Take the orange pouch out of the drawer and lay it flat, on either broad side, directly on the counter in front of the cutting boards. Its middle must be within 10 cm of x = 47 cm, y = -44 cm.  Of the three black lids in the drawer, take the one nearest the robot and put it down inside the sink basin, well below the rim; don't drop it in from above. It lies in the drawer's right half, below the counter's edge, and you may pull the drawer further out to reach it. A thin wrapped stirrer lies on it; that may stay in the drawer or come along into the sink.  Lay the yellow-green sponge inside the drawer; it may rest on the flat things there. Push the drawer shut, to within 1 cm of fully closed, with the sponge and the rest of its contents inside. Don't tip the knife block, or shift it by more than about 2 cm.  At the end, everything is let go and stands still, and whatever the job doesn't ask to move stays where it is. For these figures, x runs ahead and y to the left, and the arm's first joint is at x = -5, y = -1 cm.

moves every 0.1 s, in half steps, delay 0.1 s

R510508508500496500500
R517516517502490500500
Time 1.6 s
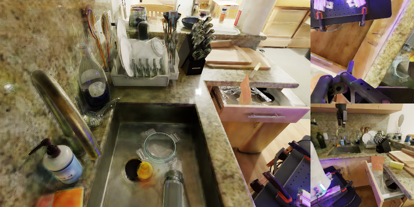C543 R612535336491598482412484455089e689482253

R539536538504480501495
R559552557504470501495
R581574579507458503491
R596590593509448503495
R605602601509440505490
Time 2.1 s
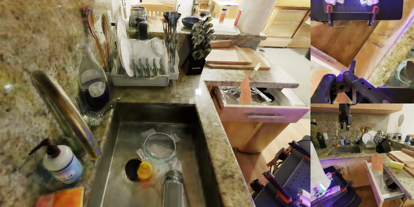C543 R621542344494598483419485443081e690481255

R608606605509436505495
R608608605511434504490
R606606607511434504495
R606606607511434502489
R606606607511434502494
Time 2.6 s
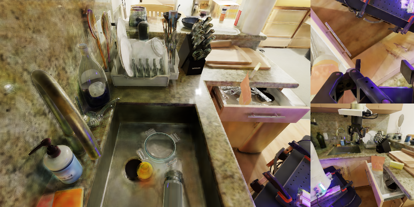C543 R643561364497599487447488416068e691479263

R607606609511434502490
R607606611511432502495
R607604613510432500490
R610604615510432500494
R610604617510434498490
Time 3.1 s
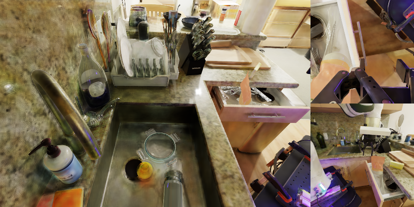C543 R663581383498600493484493402054e688475277

R612604618510436496495
R603612612508442497492
R589616602507450495500
R569588579506464491500
R563598568505470485500
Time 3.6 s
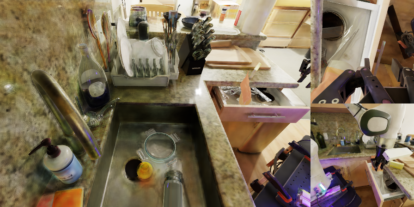C543 R680602399494600498518499402042e675473300

R553614560504474487500
R545634547504480489500
R542650533500484488500
R532642521498490490500
R522626519499492494500
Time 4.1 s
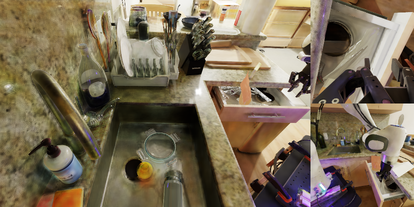C543 R686624405498600500529500404042e652481323

R516592520502494498500
R510566521
R508534521504496501500
R505512519506498501500e519506513
R503500518507498503500e521498502
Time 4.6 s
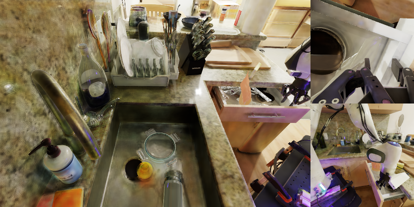C543 R688640405501600497531497405042e647491337

R500494514507498503500
R500492512
R500490510
R497490509
R497492505
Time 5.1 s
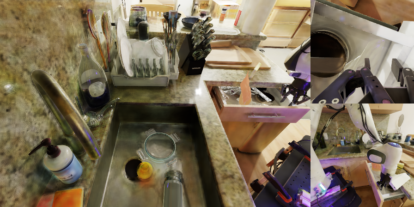C543 R688641407501600499531499405042e648492338

R496492501
R498494498
R497498496
R497500494
R499502492
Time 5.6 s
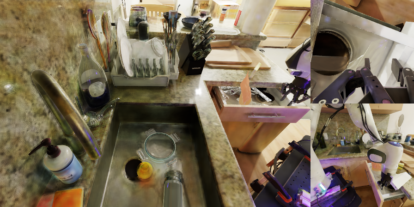C543 R688639408500600501532501405042e649491337

R499502494
R499502496
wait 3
R499500494
R500500490
R499500484
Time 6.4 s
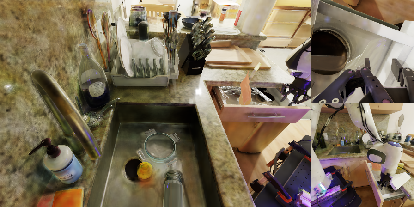C543 R688640407500600500532500405042e649491337

R499498482
R499498480
R497498480e516486487
R496498466e521480480
R497500448
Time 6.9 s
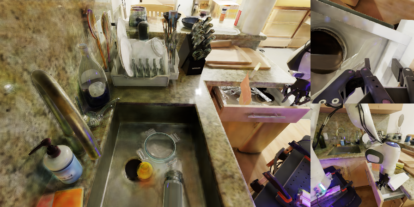C543 R688640405500600501532501405041e650489336

R497500427
R497500411
R497500405494498501500
R497500403494498501500
R497500415e534470462
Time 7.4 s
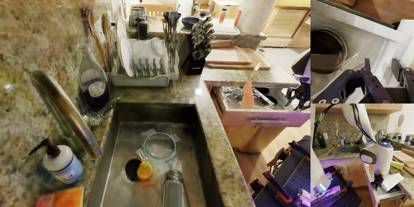C543 R688640396500600502531502405041e653486332

R497500427e533474466
R497500460
R498500490
R499502529
R498504559
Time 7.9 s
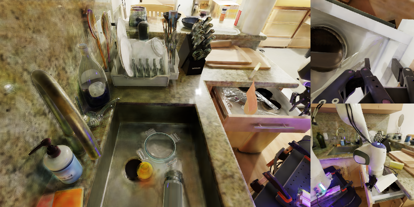C543 R687640387500600501534501406041e656483328

R501506587
R504512601494504499500
R507518596492506499500e493544564
R509524588491506497500e493546564
R511526565489506498500
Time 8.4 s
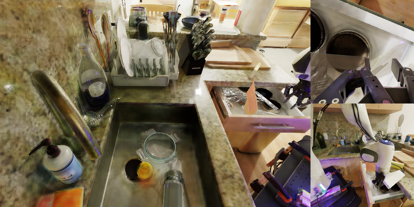C543 R686637402499600504534504406041e656485331

R511526549489504498500
R509526529489504498500
R507524517489504498500
R505522507489506498500
R507520503489506498500
